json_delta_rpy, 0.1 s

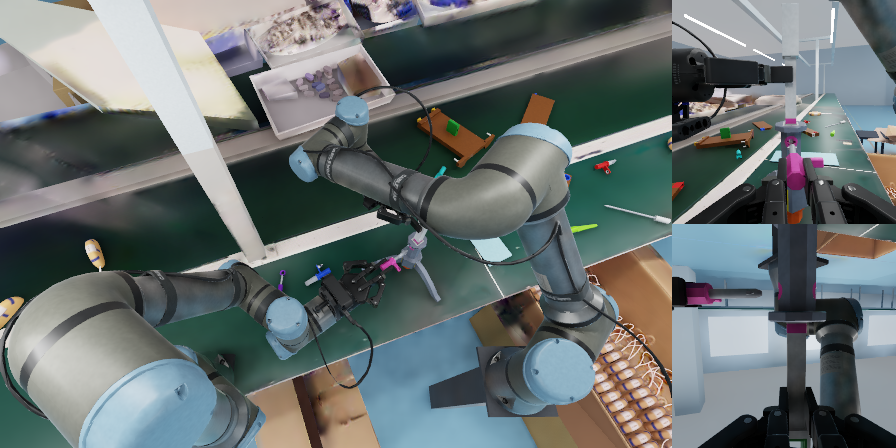R 314 -145 245, -82 -58 -1, 58 -82 -1, 17. L 250 -68 149, 58 -82 1, -82 -58 -2, 18. Camera -80 39 1008, 46 1 -89, -1 -100 -2

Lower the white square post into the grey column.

{"right": {"position": {"x": 0.0, "y": 0.0, "z": -0.7}, "grip": 0.00}, "left": {"position": {"x": 2.4, "y": -2.8, "z": 0.2}, "grip": 0.00}}
